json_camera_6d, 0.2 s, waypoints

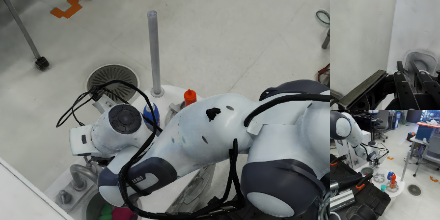R -208 128 1185, -36 32 87, 78 61 10, 13. Camera 1146, 0 -53 -85
{"arm": {"position": [-0.208, 0.128, 1.185], "rotation": [0.503, -0.721, 0.477, 0.784, 0.613, 0.099], "gripper": 0.013}}

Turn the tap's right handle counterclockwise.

{"arm": {"position": [-0.206, 0.129, 1.186], "rotation": [0.506, -0.716, 0.481, 0.782, 0.616, 0.094], "gripper": 0.013}}
